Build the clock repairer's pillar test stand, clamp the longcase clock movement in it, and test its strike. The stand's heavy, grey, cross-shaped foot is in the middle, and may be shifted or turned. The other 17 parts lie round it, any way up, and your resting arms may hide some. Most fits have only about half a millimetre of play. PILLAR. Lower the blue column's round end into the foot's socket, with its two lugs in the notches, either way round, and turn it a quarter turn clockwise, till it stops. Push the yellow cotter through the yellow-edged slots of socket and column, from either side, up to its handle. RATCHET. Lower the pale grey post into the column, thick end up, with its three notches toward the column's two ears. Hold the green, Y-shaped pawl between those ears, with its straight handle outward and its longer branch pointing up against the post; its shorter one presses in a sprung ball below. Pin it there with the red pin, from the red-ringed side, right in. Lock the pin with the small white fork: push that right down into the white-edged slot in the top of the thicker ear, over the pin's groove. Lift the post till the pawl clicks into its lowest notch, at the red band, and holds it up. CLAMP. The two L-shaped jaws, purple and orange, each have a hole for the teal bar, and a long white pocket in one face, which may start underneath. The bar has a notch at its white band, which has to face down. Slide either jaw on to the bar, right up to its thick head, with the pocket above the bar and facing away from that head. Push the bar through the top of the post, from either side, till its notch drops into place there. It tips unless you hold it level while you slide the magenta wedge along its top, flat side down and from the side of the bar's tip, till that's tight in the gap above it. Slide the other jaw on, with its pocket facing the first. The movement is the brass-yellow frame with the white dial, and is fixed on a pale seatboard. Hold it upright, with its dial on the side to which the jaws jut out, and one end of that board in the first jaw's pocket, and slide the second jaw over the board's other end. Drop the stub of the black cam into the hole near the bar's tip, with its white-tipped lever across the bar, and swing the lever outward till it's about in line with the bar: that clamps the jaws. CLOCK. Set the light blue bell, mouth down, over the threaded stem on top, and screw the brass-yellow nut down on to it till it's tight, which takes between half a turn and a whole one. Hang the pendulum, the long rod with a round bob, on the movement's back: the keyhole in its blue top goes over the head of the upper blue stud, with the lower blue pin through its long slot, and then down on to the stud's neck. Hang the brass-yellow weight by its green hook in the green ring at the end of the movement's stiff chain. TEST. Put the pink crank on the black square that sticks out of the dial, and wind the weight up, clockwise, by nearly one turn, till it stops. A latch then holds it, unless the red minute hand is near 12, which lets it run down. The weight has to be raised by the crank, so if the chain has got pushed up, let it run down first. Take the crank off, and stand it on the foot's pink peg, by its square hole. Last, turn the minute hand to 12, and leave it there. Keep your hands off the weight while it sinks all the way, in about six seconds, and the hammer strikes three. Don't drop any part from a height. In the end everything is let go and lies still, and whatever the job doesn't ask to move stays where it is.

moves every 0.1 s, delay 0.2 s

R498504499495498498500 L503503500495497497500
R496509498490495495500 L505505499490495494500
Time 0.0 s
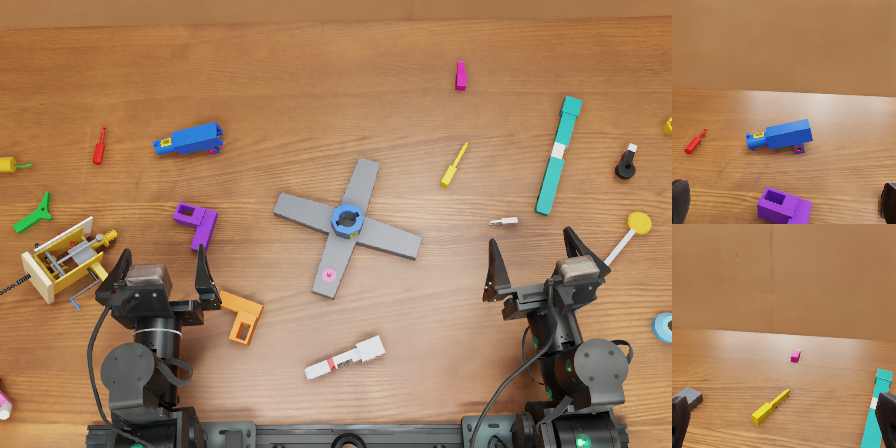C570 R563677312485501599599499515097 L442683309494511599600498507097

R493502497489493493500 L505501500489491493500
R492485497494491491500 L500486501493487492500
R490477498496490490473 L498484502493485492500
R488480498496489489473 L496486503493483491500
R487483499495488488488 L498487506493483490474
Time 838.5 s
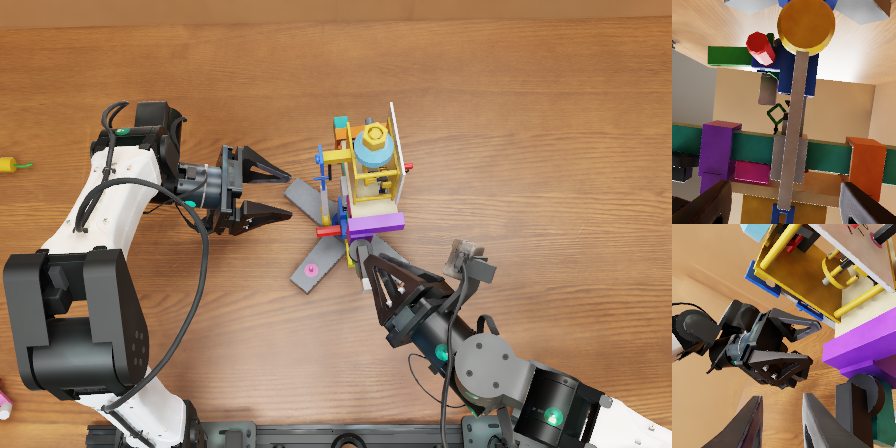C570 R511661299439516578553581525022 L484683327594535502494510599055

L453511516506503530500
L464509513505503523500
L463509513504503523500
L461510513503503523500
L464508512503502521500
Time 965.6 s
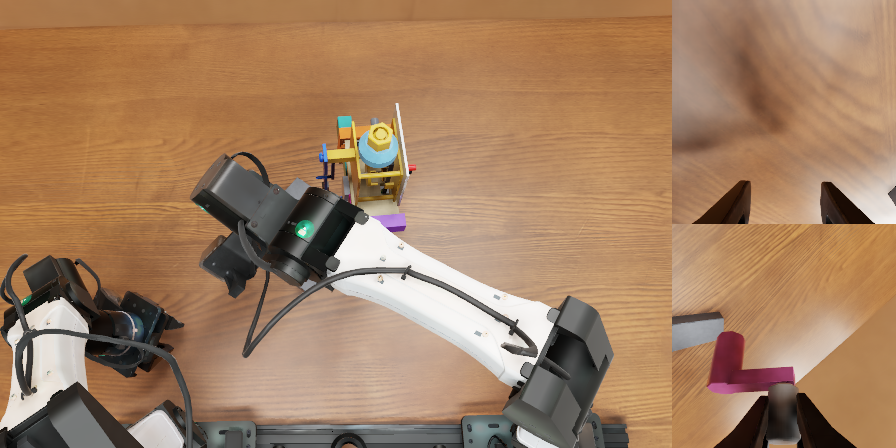C570 R473675323470579553424447537015 L439718284540591511539472588036

R512530485498501484490
R515531484497501482490
R518532483497500480490
R515528485498500483490
R513522488499499485490
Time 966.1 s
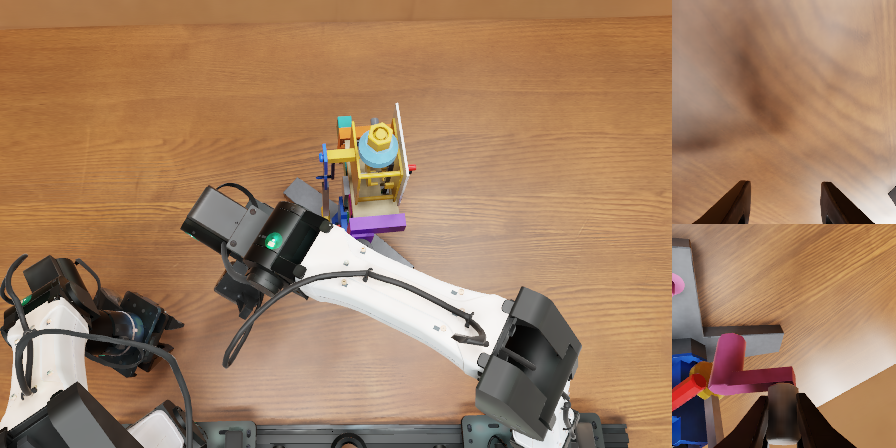C570 R479690317492588546414470542014 L439718284540591511539472588036

R513518488500499486490
R513517489500499487490
R507517492500499491490
R505516494501499493490
R505516494501498494490
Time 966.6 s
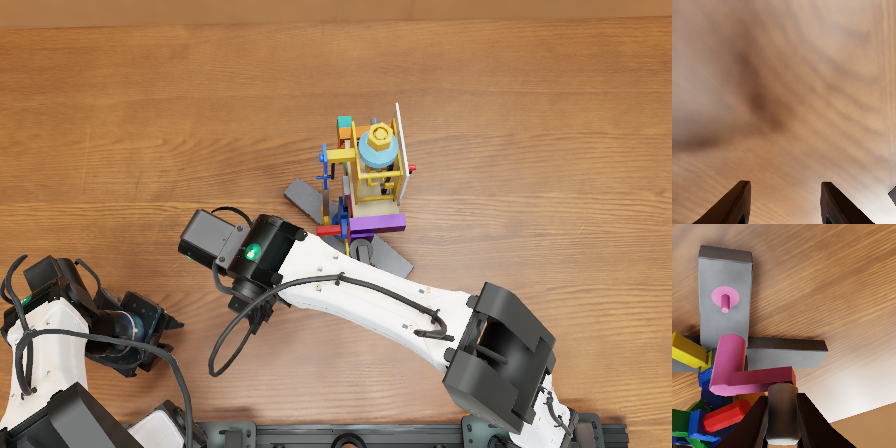C570 R483697313505590543411484543014 L439718284540591511539472588036

R506514493500498494490
R506516493500498494490
R506517493500498494490
R507520493500498494490
R507521493500498494490
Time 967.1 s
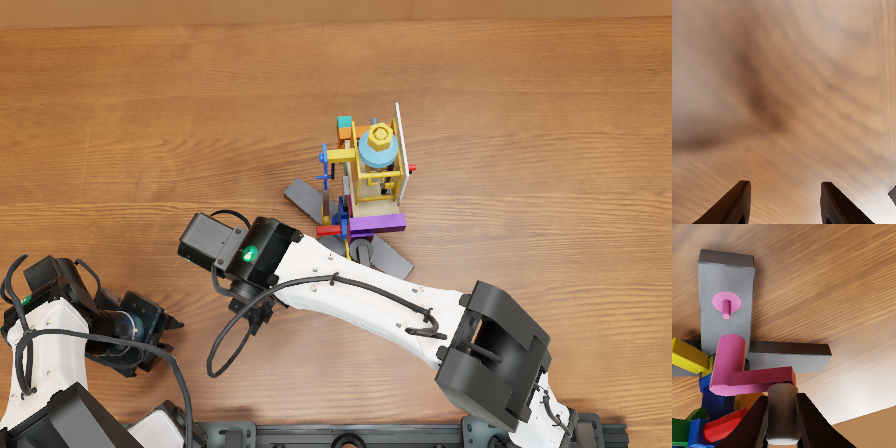C570 R483699313506590544411485544014 L439718284540591511539472588036

R507517492500498494490
R508514492500498494490
R507512493500498494490
R507511493500497494490
R507510493500497494490
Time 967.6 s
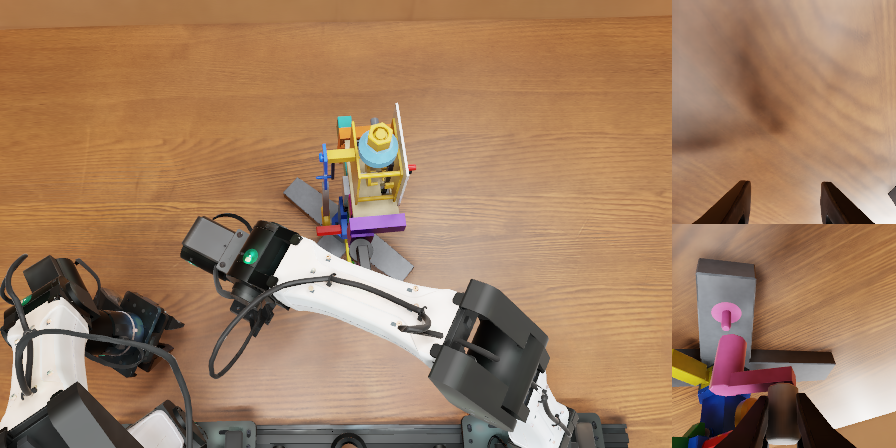C570 R483702313507590544412485544014 L439718284540591511539472588036

R507510493500498494490
R505508494500498495490
R503505496500498496490
R503503498
R503502499
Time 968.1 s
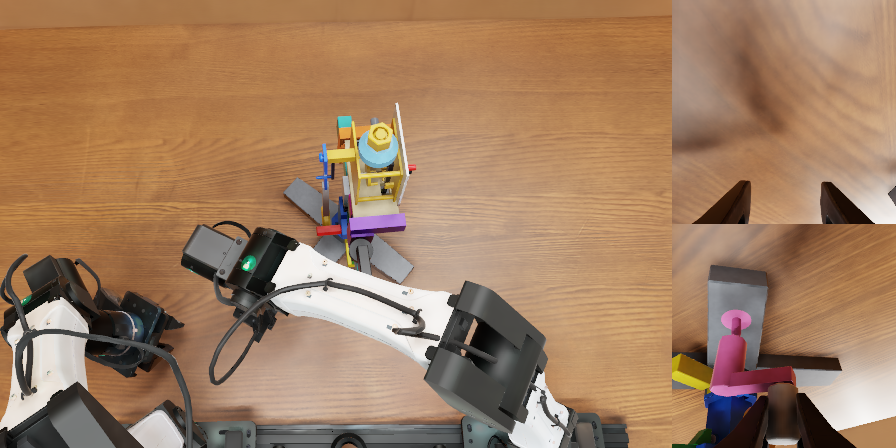C570 R483704312509589544411488543014 L439718284540591511539472588036

R502501500
hold
hold
hold
R500501501500500499490
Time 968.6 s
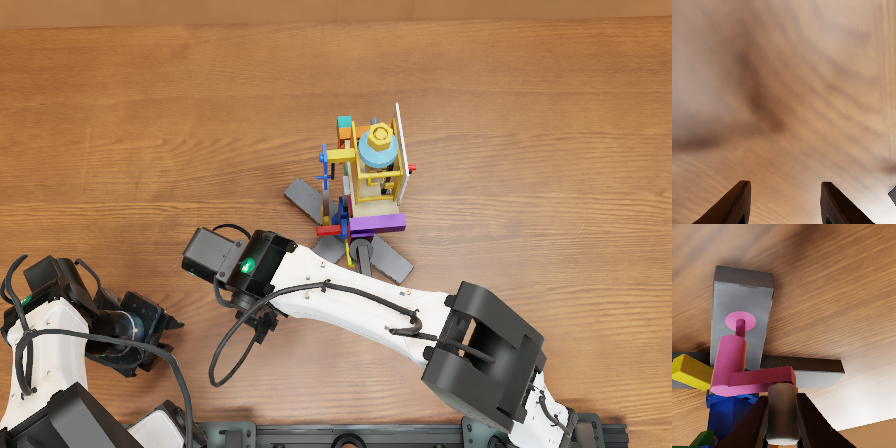C570 R484705312510589544410489542014 L439718284540591511539472588036

R500502501500501497490
R499502502500501495490
R495498505502501497490
R490493507503500499490
R490491507503500499490
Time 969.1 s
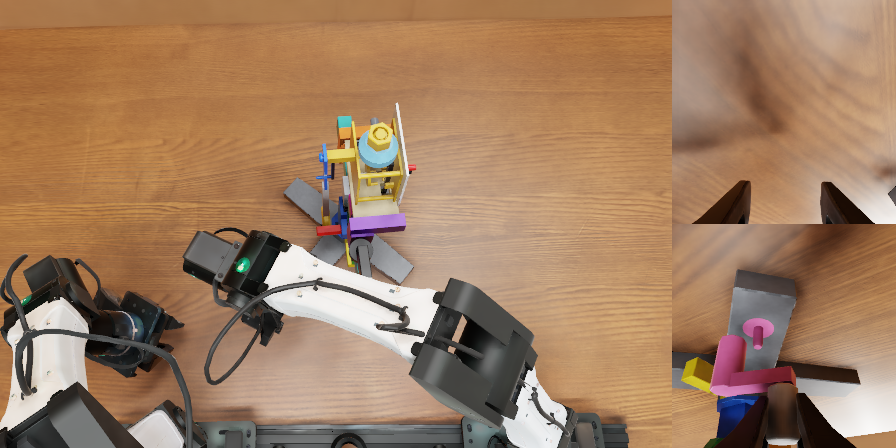C570 R486708311516589542409497542014 L439718284540591511539472588036

R490492507503501499490
R490494506503501499490
R491493505
R492492504503501502490
R493491504502501503490
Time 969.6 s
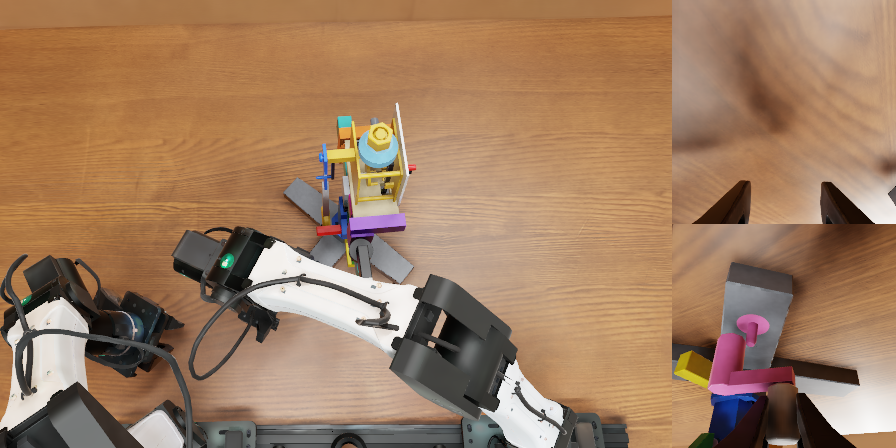C570 R485708313522587543409502542014 L439718284540591511539472588036

R493491503502501503490
R493492503502501503490
R495494502502501503490
R497497501
R498498500
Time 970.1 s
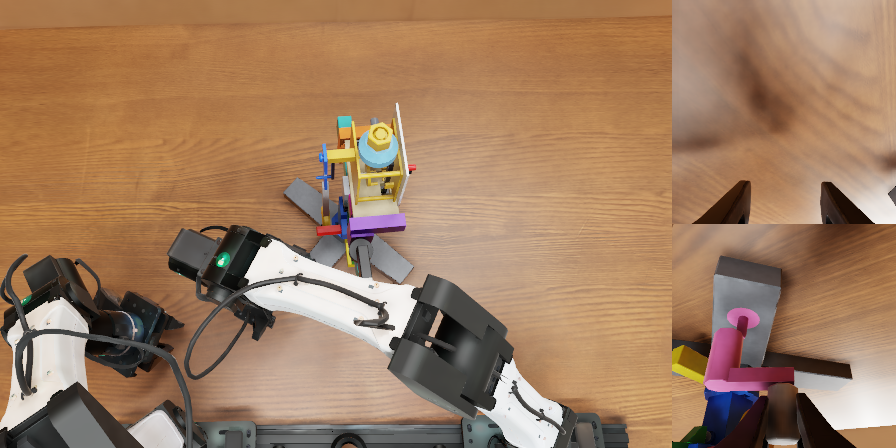C570 R484707314521587545409501542014 L439718284540591511539472588036

R498498500
R498498501
R498498501
R499498501
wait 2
R500500502
R501500505
R501500506500501501490
R501501506
R501501506
R501501507499500501490
R502501506
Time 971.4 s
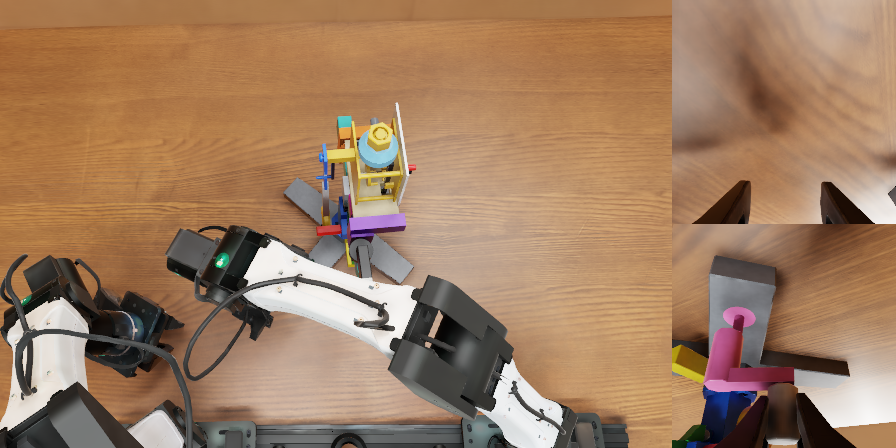C570 R483707314521587545409499542014 L439718284540591511539472588036

R502501506
R502501506
R502501506
R502501506
R502501504
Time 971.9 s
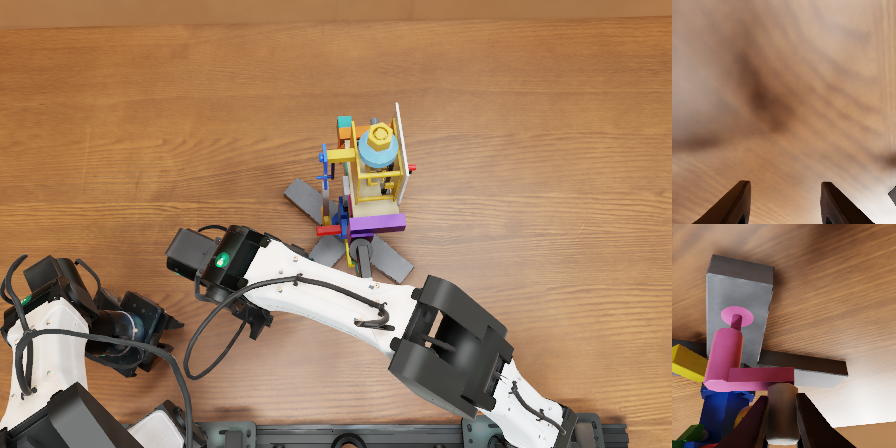C570 R483707314520587545409499542014 L439718284540591511539472588036

hold
hold
hold
hold
hold
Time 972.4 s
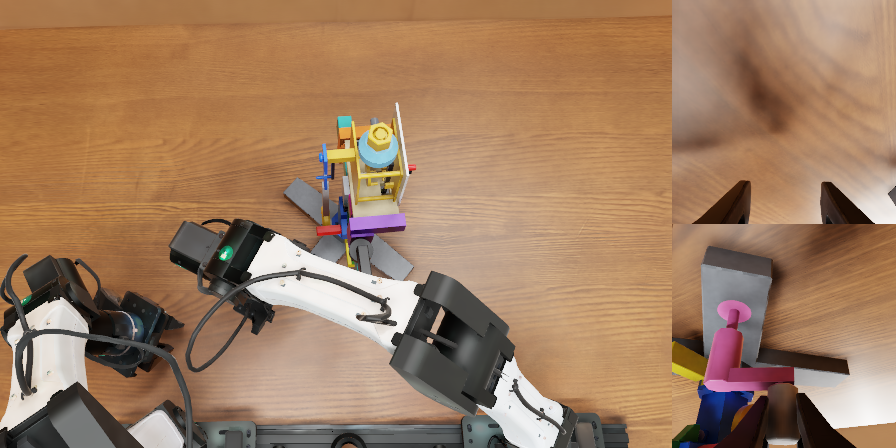C570 R483707315520587545409499542014 L439718284540591511539472588036

hold
R501501501
R501502502
R502503502
R502504501
R502506499
